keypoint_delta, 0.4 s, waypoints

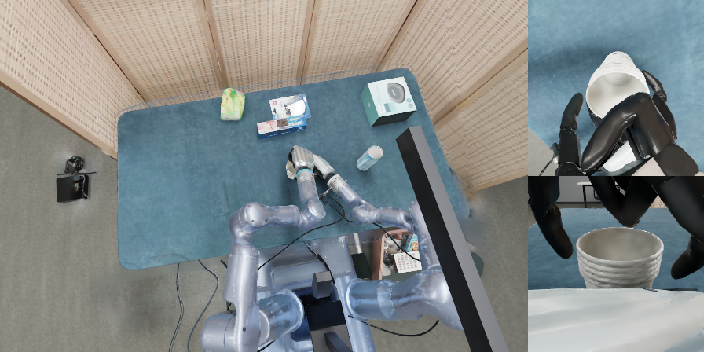R 129 1065 340, -97 23 -11, -11 0 99, 74, tips -24 80 133, -33 140 143, -36 73 93, -45 82 72, -60 80 61. L 125 1019 338, 17 98 -6, 19 2 98, 88, tips 34 73 134, 45 148 136, 41 79 82, 52 86 67, 65 83 53. Camera 1113, -1 96 28, 100 1 0

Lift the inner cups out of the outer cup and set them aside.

R500500500499500504501500496t500500500i500500500 L503500499491502510489502495t500501500
